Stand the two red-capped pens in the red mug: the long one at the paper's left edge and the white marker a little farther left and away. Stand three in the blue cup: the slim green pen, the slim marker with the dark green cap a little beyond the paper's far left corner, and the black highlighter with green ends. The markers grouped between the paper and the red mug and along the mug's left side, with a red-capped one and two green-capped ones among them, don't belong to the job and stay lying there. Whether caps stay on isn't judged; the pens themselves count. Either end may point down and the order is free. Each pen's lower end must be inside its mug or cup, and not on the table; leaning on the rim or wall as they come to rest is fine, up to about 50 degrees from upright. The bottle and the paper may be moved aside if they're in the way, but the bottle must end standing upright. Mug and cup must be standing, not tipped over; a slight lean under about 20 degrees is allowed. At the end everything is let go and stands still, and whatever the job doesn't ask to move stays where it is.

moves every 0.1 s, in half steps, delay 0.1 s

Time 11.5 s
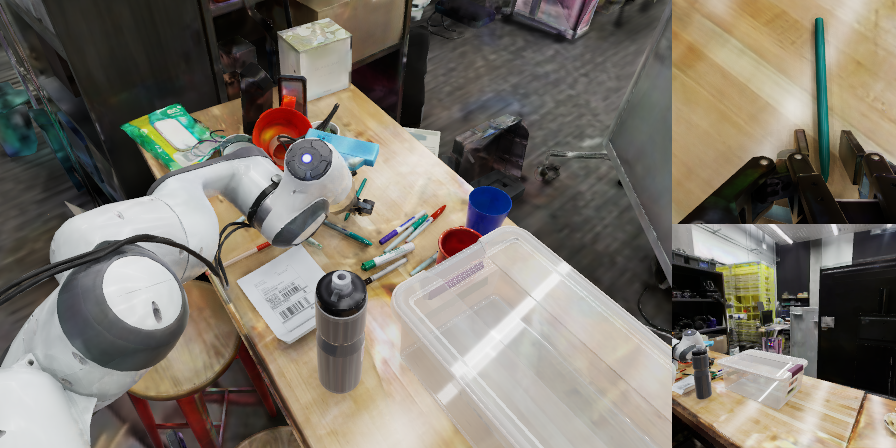C547 R507688440519583553593502464030e445601309

R509520509498498496486
R505518506499500498494
R504518500498500501494
R503518497498502501494
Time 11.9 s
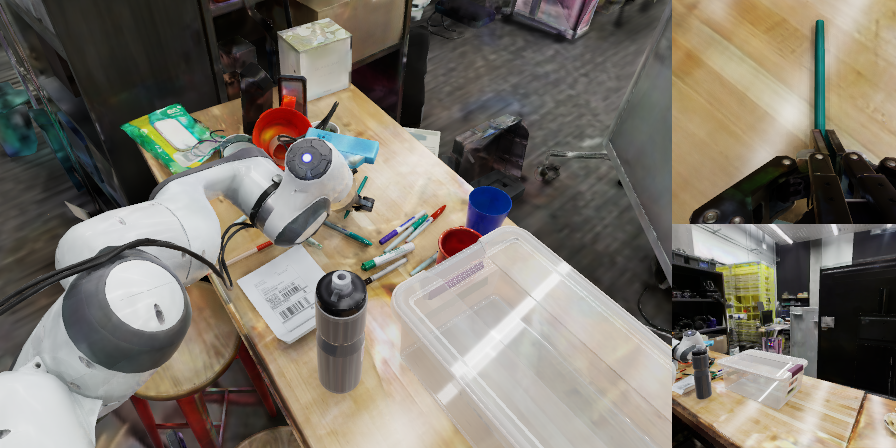C547 R508689442520582554594500465006e445604310

R502518495
R501518493
R501518493
R501518493
R500496491
R501476488
R500448485
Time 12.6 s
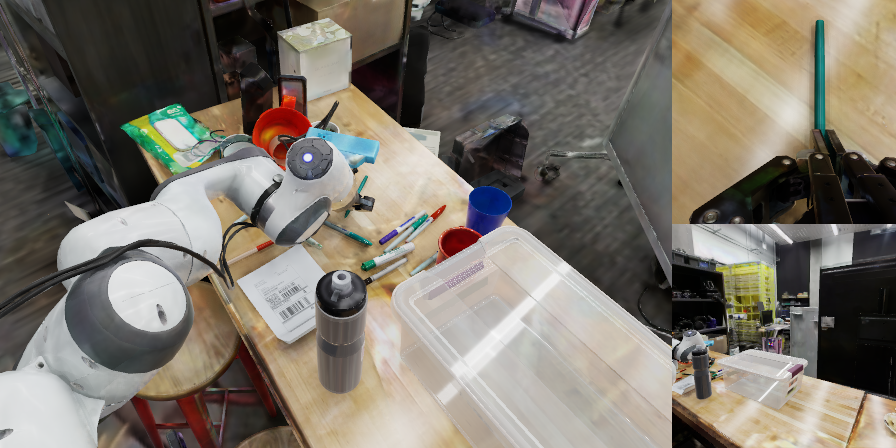C547 R508689443520582554594500465006e445604310

R497422484
R493410481e462446480
R487408475e459440477
R487430471
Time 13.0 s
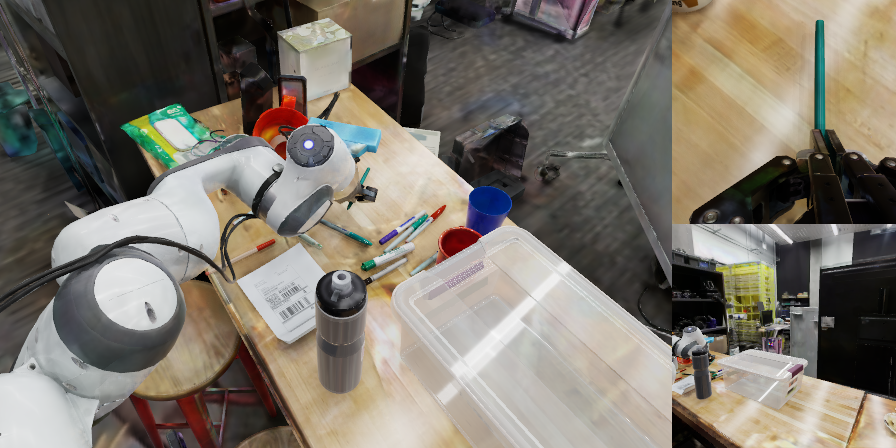C547 R509682444521582554594498466006e444603310

R490452469500504504494
R494472468499504507494
R497480469499504507494
R497480470499504507494
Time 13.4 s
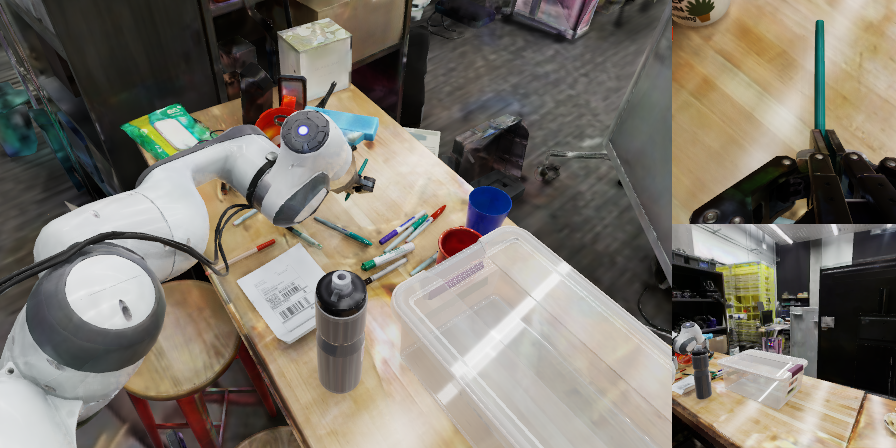C547 R508677443521582554594498466006e442601309

R495478474501504506494
R495478476500504504494
R498484477
R506492480
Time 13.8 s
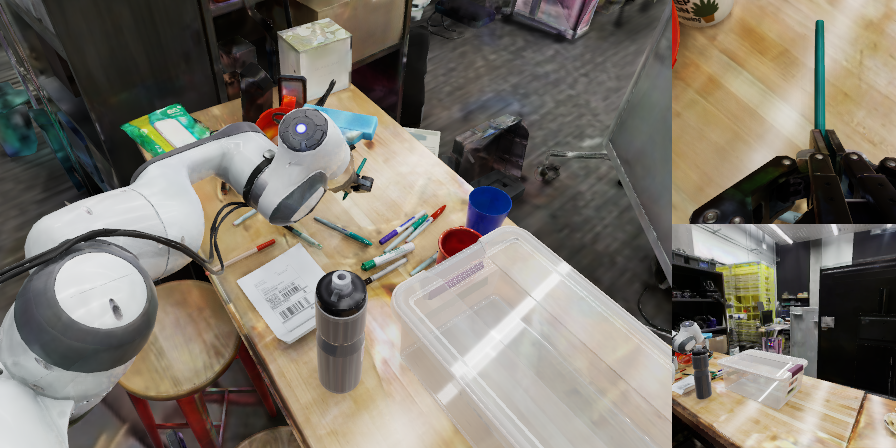C547 R507676443521582554594499465006e441599308

R513500485
R512504492
R508506498
R502504504
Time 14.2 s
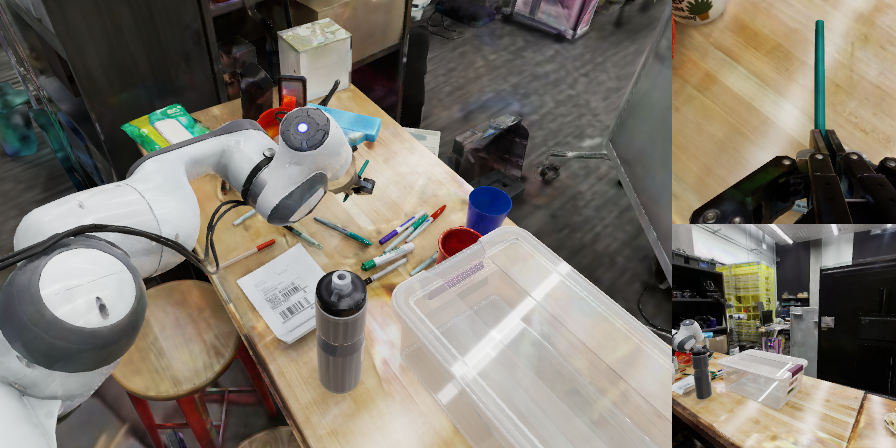C547 R508674439520582553593501463006e439596307

R501502506
R502500508
R503498507
R503498507
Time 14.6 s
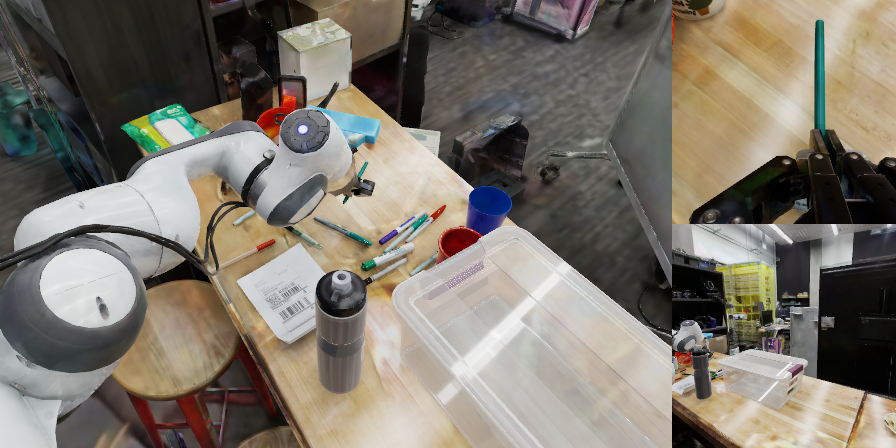C547 R507675439520582553593501464006e439596307

R503498507
R503498507
R503498507
R503500507
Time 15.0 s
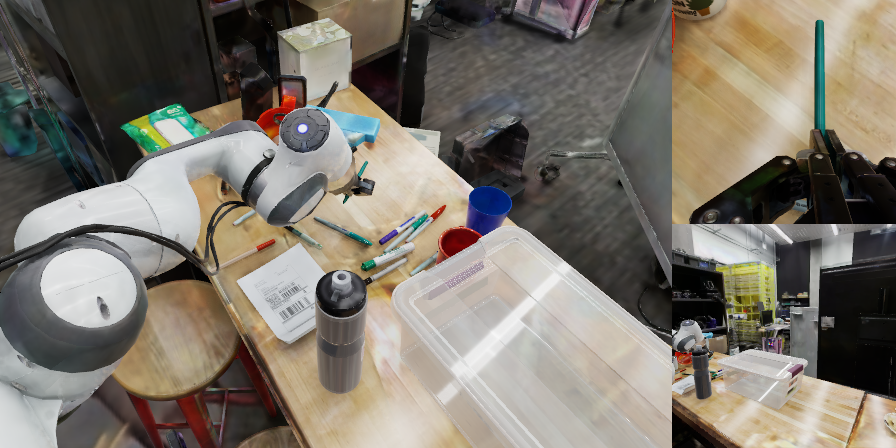C547 R507674439520582553593500464006e440596307

R504500505
R503502503
hold
hold
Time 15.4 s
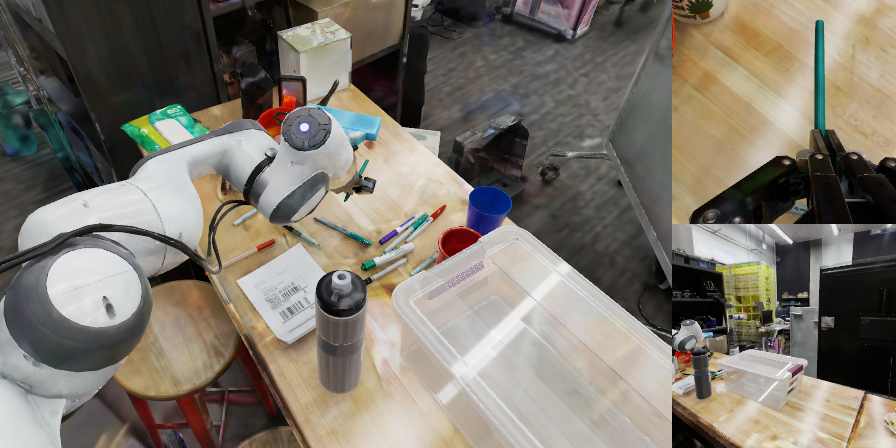C547 R508674440520582553593500465006e440596307

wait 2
R499482483495492489494
R499460465488482479494
R498440448484474470494
R497426431481472467494
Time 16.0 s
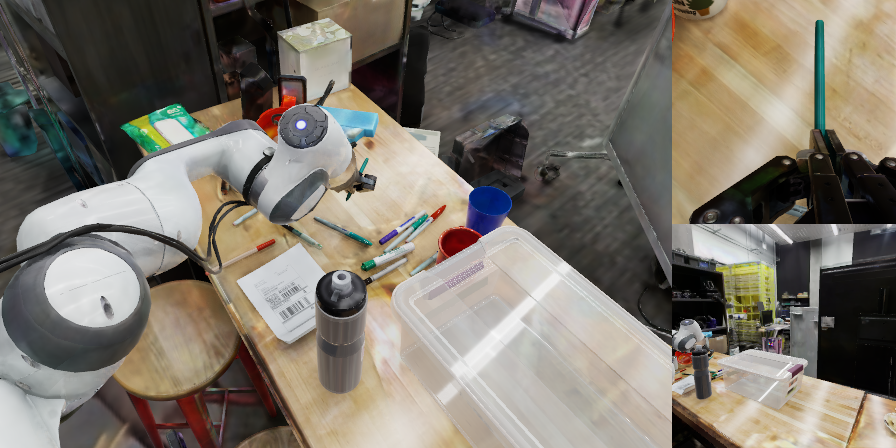C547 R509672440523582552595493469006e439595307

R497420418476470467494
R500420410474470468494
R508424406471470469494
R514430406470472472494
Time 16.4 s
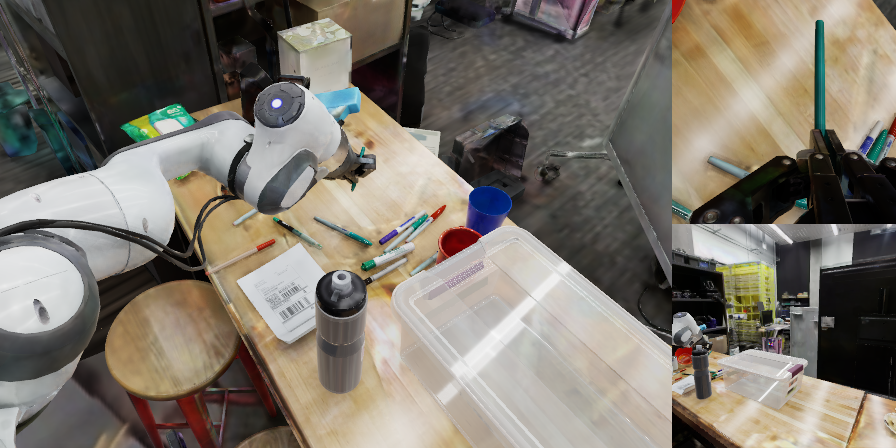C547 R510660434532581549595471486006e433590302

R520432409468472473494e455452455
R525434411468470473494e461458458
R532434417468470473494
R536436420468470473494
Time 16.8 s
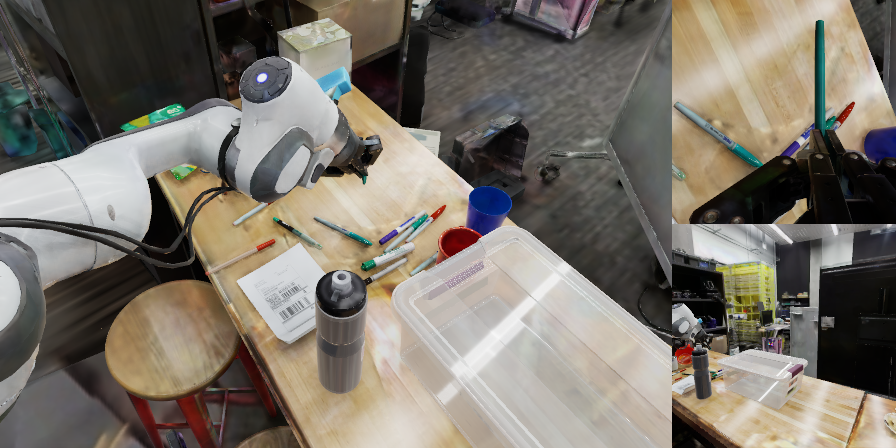C547 R514649425540581544589454505006e428584298

R542440424466472474494
R546442426464472475494
R551446433464472475494
R554448436465470476494
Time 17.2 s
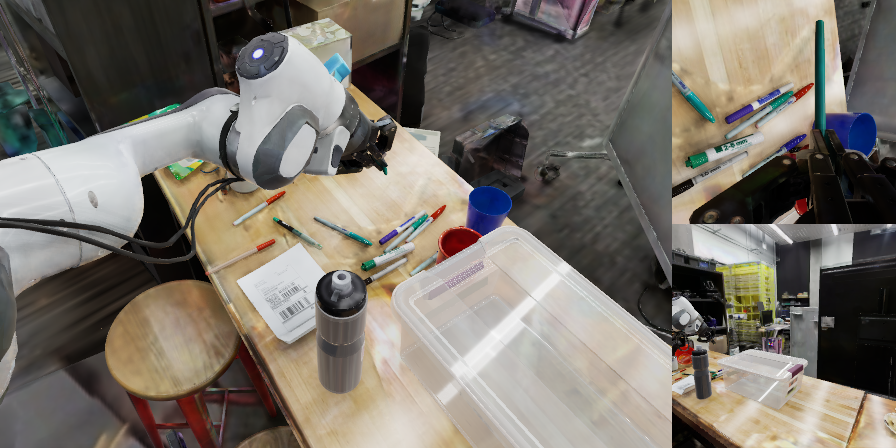C547 R520640419547579539578442523006e427582296

R559452442463470477494
R565456446461472478494
R573460453462472480494
R578464460462472480494
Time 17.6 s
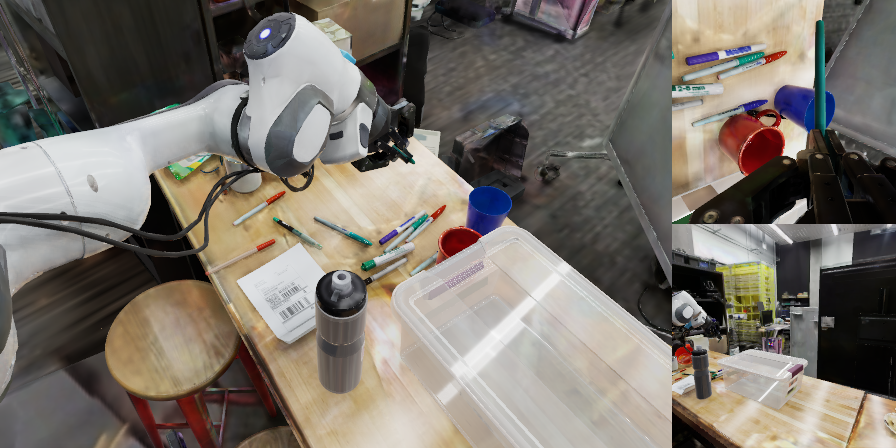C547 R530632414555577533563436544006e428579295

R583468471460472481494
R585470479460472481494
R586476487460474481494
R585482494460474481494
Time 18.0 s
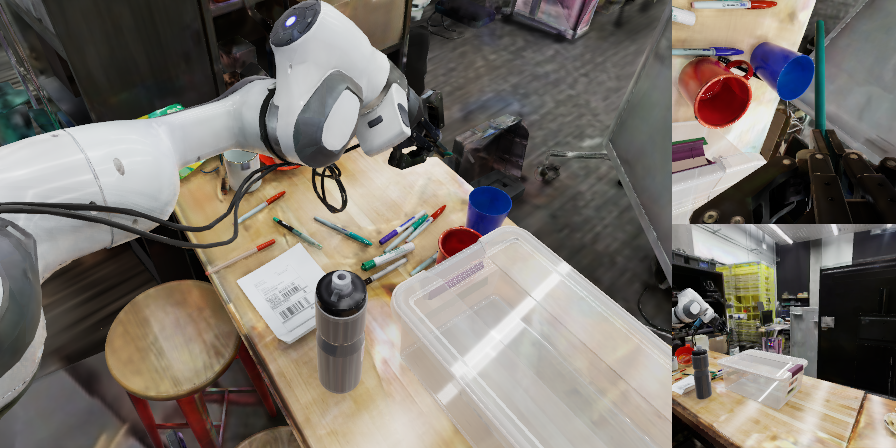C547 R544626410562574527544439566006e434578298

R586494500459474482494
R586502505458474480494
R588512510456474481494
R588518515455474479494
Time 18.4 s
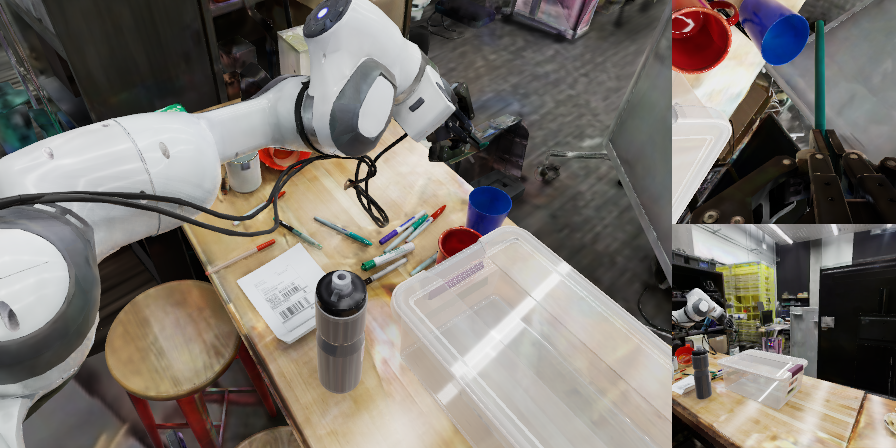C547 R556624410566571523530447580006e441579302

R587530522454476477494
R584542525454478477494
R574560532459480477494
R565572536462484480494
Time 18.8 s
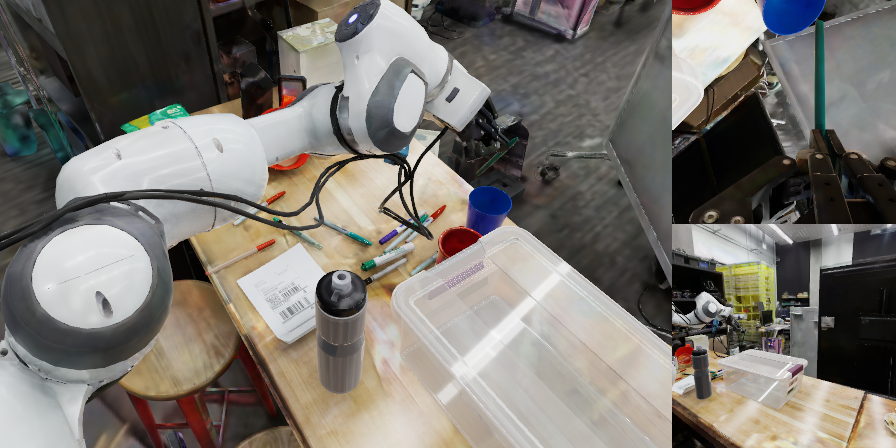C547 R570627413571568518511464593006e453584307

R550568532470488483494
R533576524479492488494
R520582515486496493494
R510576508489498496494
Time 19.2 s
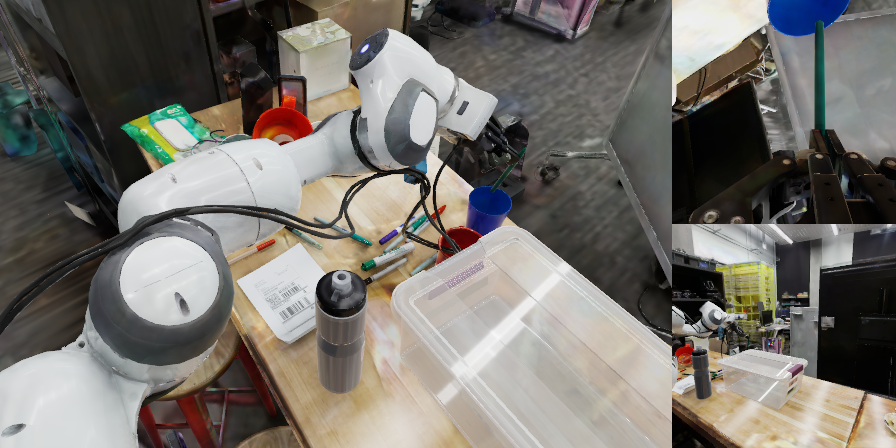C547 R577638418575565514503476597006e461594311

R508574503494500496494e507558510
R507568501e502554508
R507562501
R507552501
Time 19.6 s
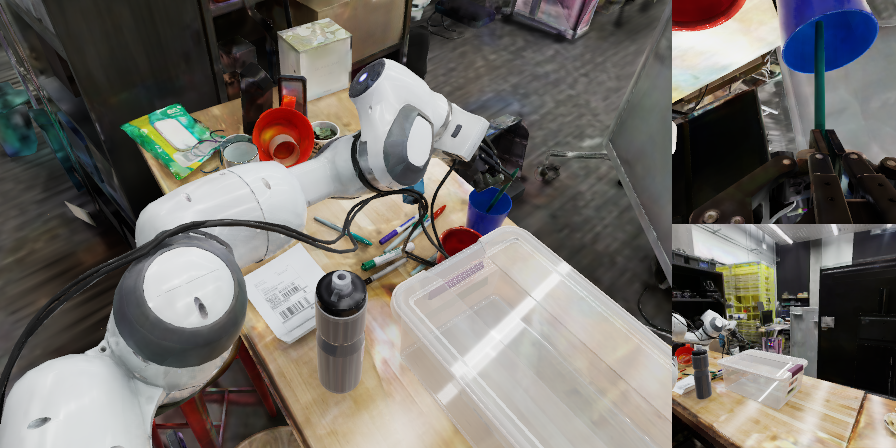C547 R577650418575565512501481598006e463601312

R508542503505502498494
R508534503506504499494
R508528503507504501494
R507520501507504501494
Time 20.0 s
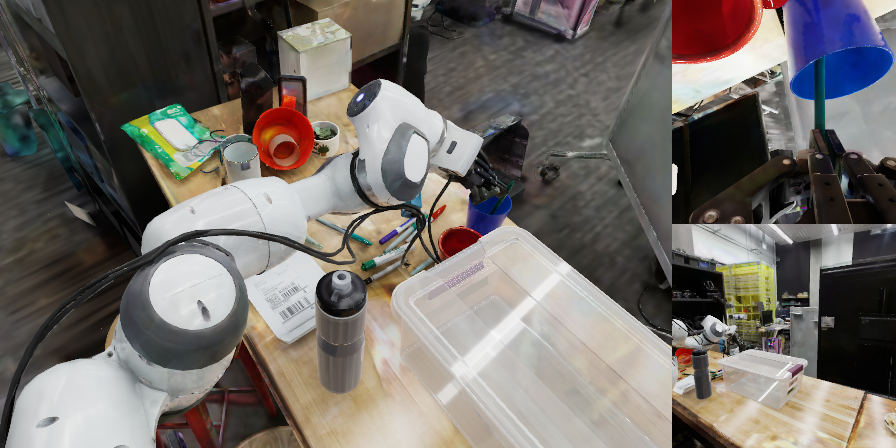C547 R577656418576564512501482598006e463605313

R507518501507502501494
R507520501507502501494
R507522501507504501494
R507524501506504499494
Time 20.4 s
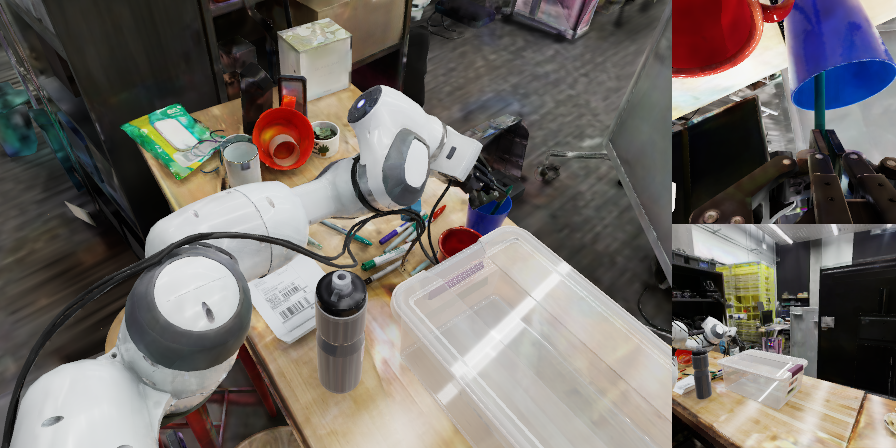C547 R577659419575565512501481598006e463606313

R507518501506504499494
R505512502506502499494
R505506502506502499494
R507504501507504501494
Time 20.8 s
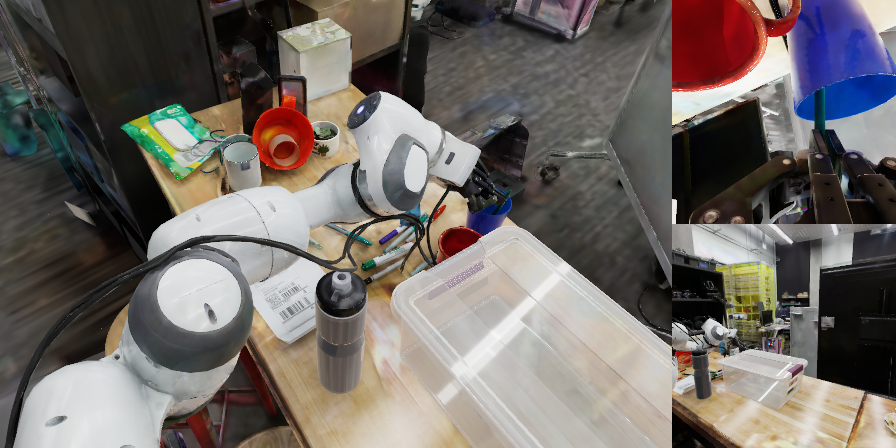C547 R577662419576564512501481598006e463607313

R506502499507504501494
R506502499505504502494
R506500499
R506498499
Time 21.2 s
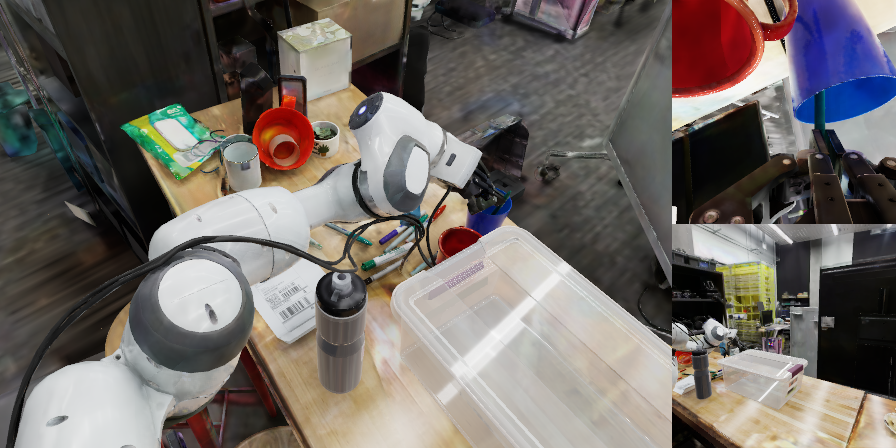C547 R577662419575565512502480598006e464607313

R504498500
hold
hold
hold
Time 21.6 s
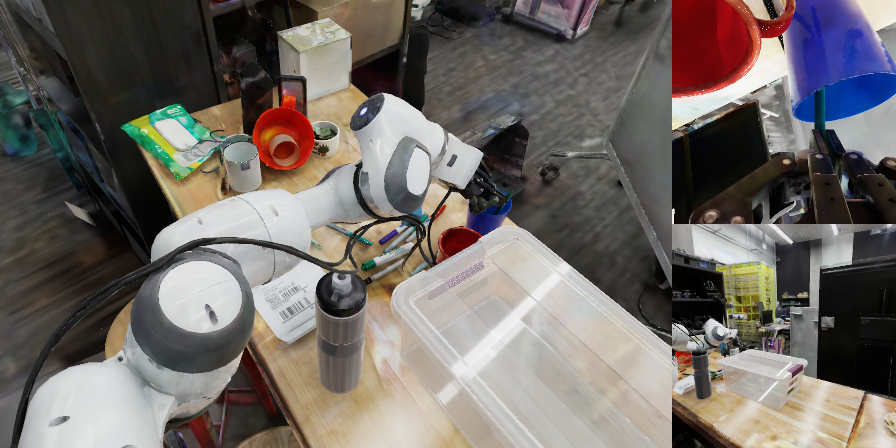C547 R578662419575565513502479598006e464609313

hold
hold
hold
hold
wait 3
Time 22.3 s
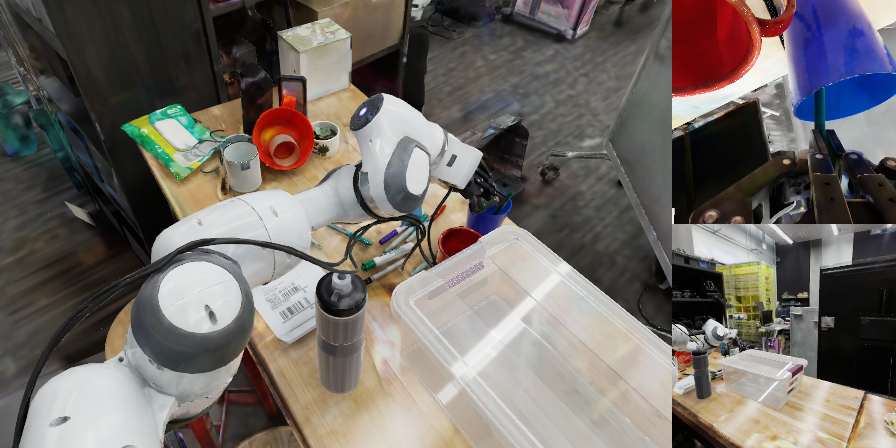C547 R578662419576564512502479598006e464609313

hold
R498498501500500500524
R498498501500500500524
R500498500500500500524
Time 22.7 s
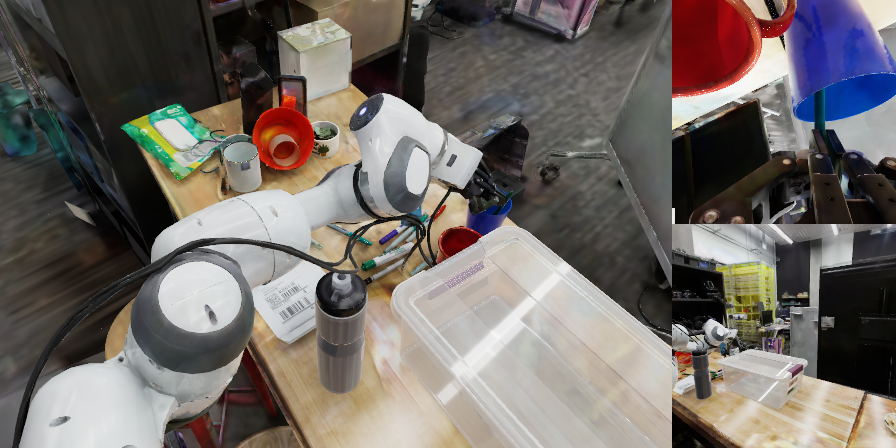C547 R578662419576564512502479598012e464609313

R499500498500500500512
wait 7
R488476497
R478452495
R466430493506502513500
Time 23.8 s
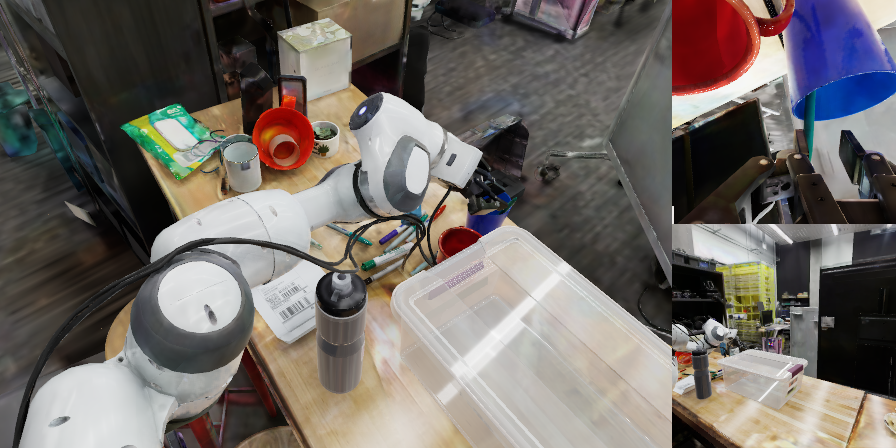C547 R578661419576564512502479598030e464608313

R455418488509504529500
R443424480511504543500
R430434477513504553500
R416460475513500558500
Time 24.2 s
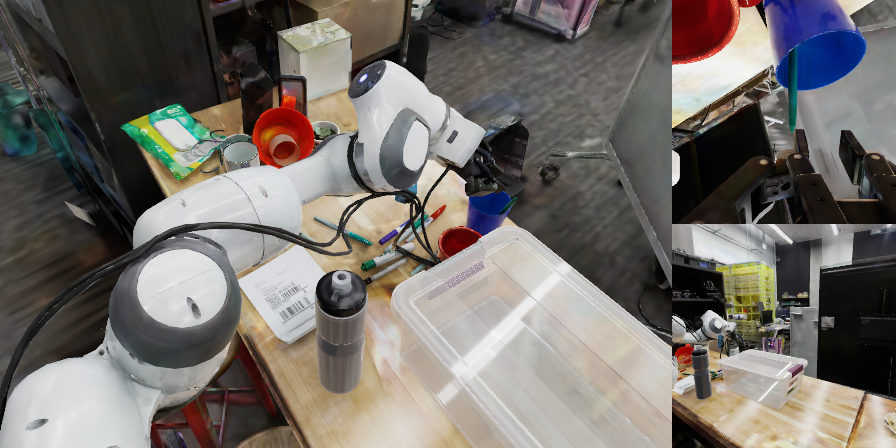C547 R574650419570570514508473596030e462600312

R403482476512500560500
R395502478512498560500
R390514480512498560500
R391522482511498559500
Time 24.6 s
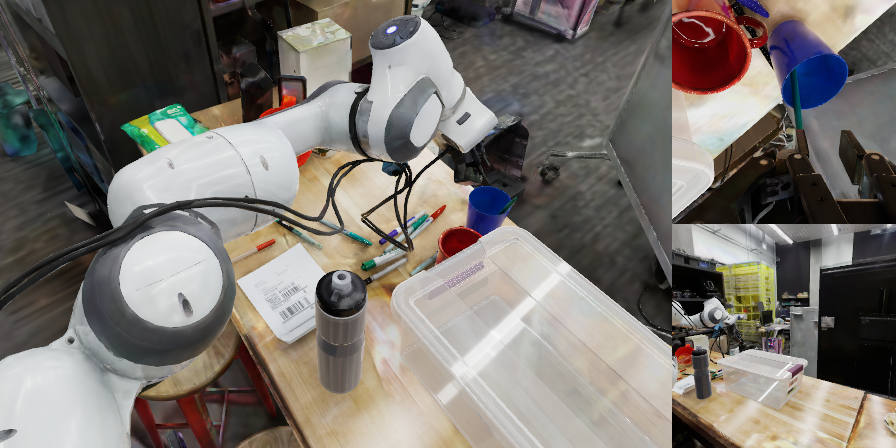C547 R563645416550585517520469593030e461587309

R392526481511500559500
R394528485511500559500
R395528487511498559500
R398530489511498559500
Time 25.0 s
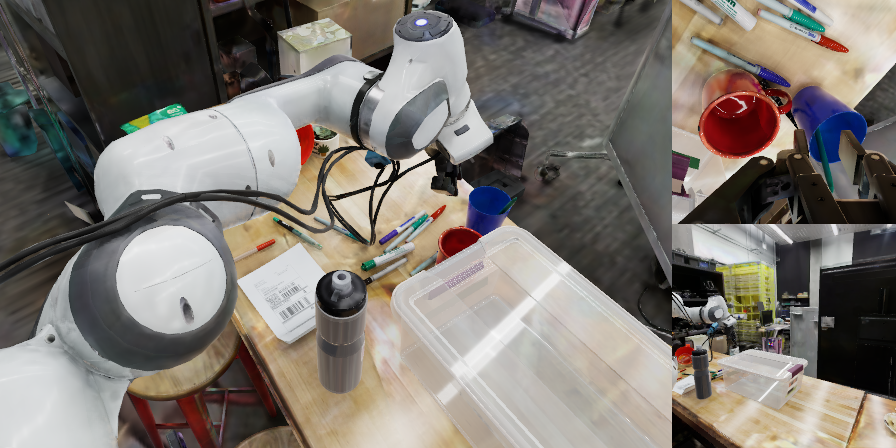C547 R551650414526594521534471589030e462579306

R402530492513498558500
R407530494513498558500e525466482
R408530496513498558500e528472485
R411534499511498557500
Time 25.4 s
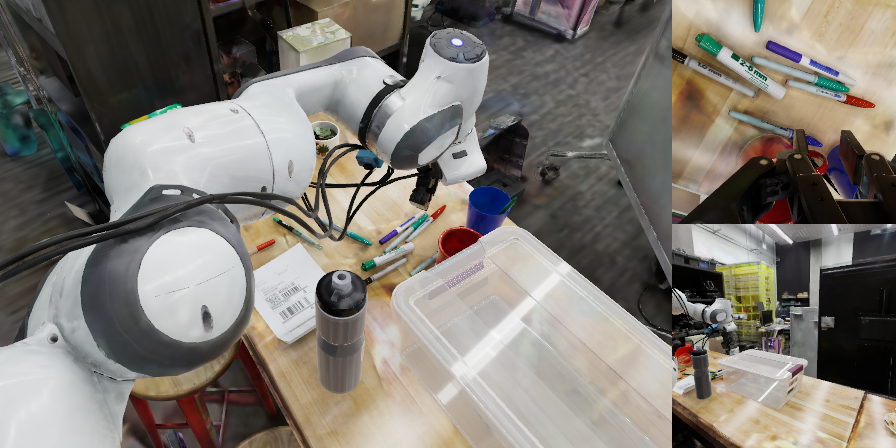C547 R539656412501597525546478586030e464576304

R413536502511500557500
R419536506510498555500
R427530509510498550500
R439518510510496542500
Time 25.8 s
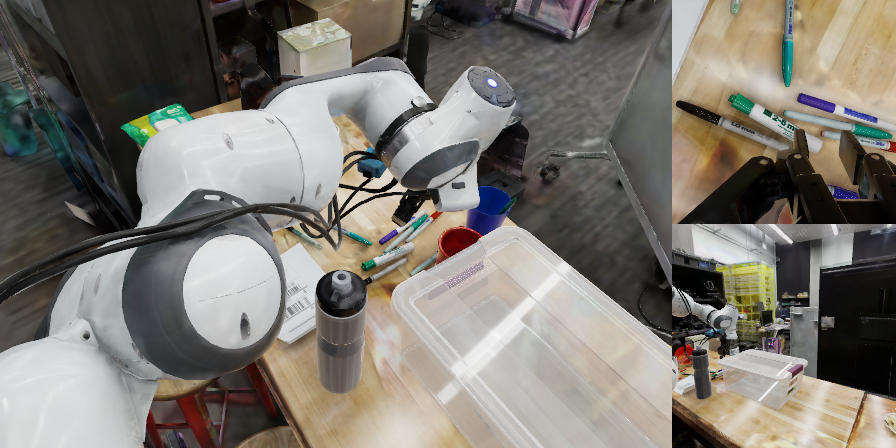C547 R529665411477593527555489583030e469576304

R450510516511496533500
R458504519512494525500
R462502522509492520500
R466502522509492516500
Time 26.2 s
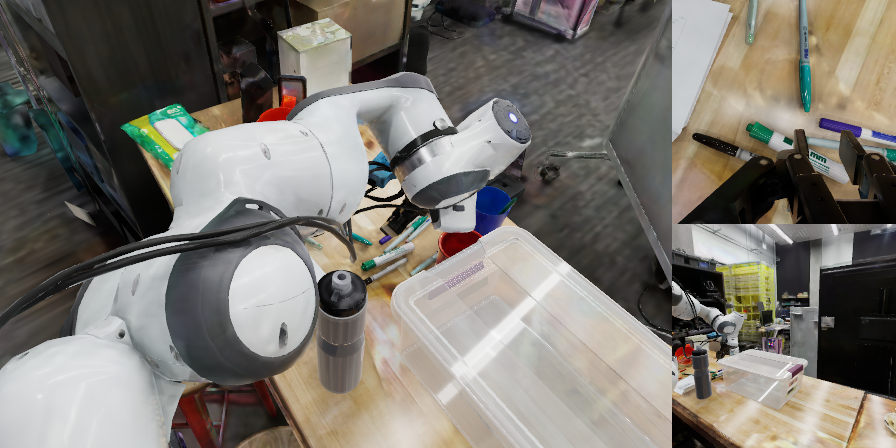C547 R525670410463588530559497581030e473577305

R471502522508492514500
R473504523508492512500
R476506524508490512500
R476508524508492512500
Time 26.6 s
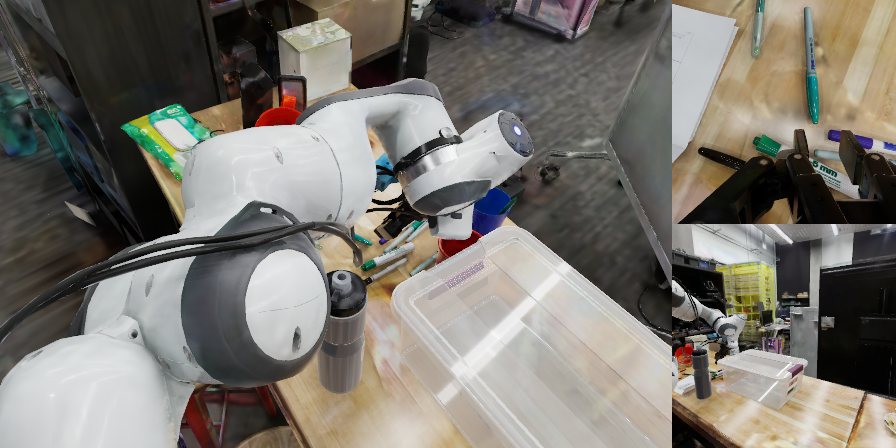C547 R522672410458585531560500580030e475578305

R480506524509490509500
R483500525507490506500
R485496525508490503500
R485492525508490503500
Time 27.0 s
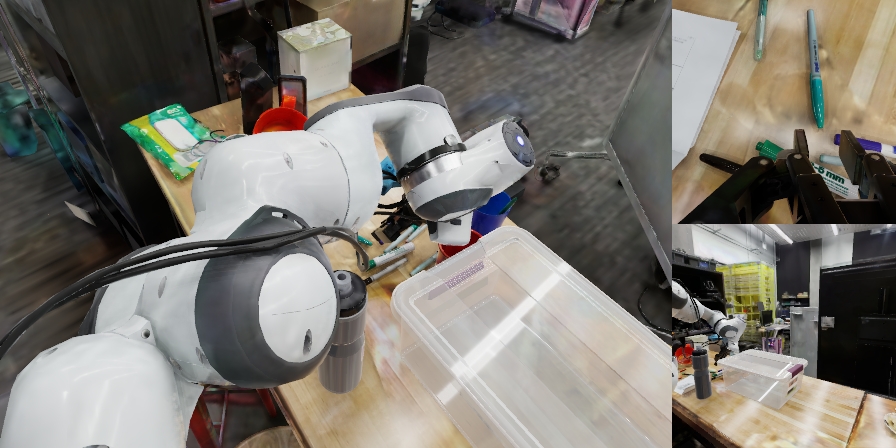C547 R521674411455584531560503580030e476579305

R484490523508490503500
R486490522508490503500
R489494518507492501500
R495498513504494500500
